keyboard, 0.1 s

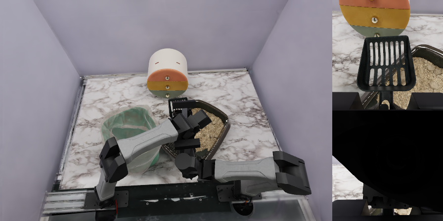R 65 748 342, -8 9 99, 100 -5 8, 17. L 61 760 403, -7 64 76, 100 1 9, 20. Camera 925, -1 84 54, 100 1 0

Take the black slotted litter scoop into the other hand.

R> r2 j1 x17 L> z26
